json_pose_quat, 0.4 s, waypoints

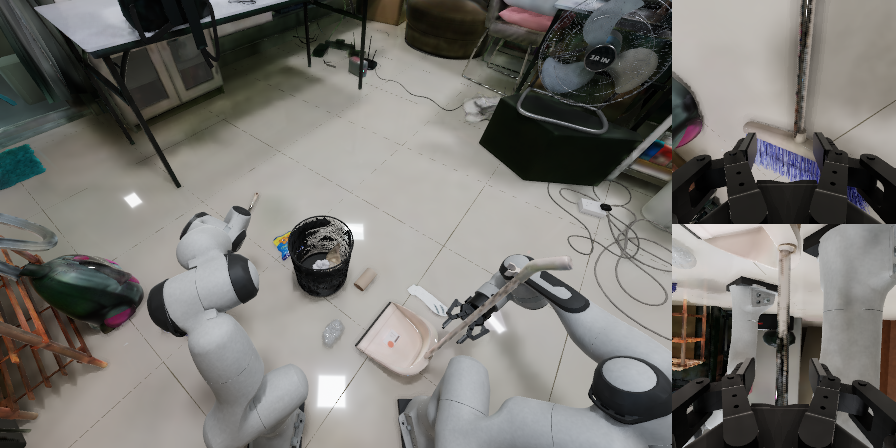R 223 -321 246, -59 78 -22, -79 -61 -3, 50. L 483 564 137, -31 47 -82, -11 -88 -46, 51. Camera -75 77 1173, 62 -1 -78, 1 -100 2
{"right": {"position": [0.223, -0.321, 0.246], "rotation": [0.285, -0.706, 0.337, 0.554], "gripper": 0.050}, "left": {"position": [0.483, 0.564, 0.137], "rotation": [0.244, -0.955, 0.016, 0.169], "gripper": 0.051}}

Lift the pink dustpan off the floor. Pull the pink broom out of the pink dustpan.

{"right": {"rotation": [0.286, -0.706, 0.337, 0.554]}, "left": {"position": [0.485, 0.564, 0.136], "rotation": [0.244, -0.955, 0.015, 0.169]}}
